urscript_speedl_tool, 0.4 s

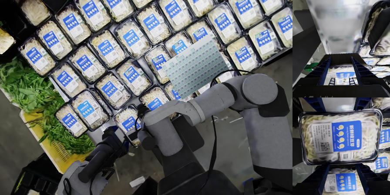R -8 678 -174, -23 96 -17, -57 0 82, 72. L -108 677 -248, 23 96 16, -58 0 82, 70. Camera 828, 0 99 -12, 100 0 0

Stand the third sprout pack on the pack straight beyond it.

speedl(in_tool([-0.009, 0.137, -0.008, 0.00, 0.00, 0.00]), a=5) # right
rq_move(78) # right
speedl(in_tool([-0.011, 0.135, -0.004, 0.01, 0.01, -0.03]), a=5) # left
rq_move(84) # left
